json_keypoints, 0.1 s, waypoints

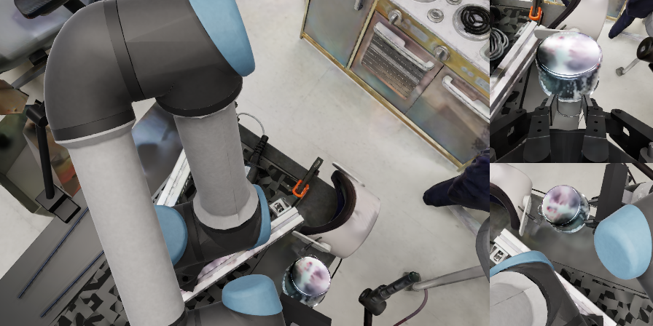R 281 -45 148, 10 48 -87, 98 -21 0, 32. Camera 188 -81 1073, -8 30 -95, 96 27 0
{"arm": {"points": [268.2, -102.3, 252.4, 255.3, -39.6, 147.6, 306.1, -50.6, 147.6]}}

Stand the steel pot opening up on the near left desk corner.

{"arm": {"points": [278.7, -56.7, 331.8, 276.8, -22.9, 216.2, 296.2, -27.6, 216.2]}}
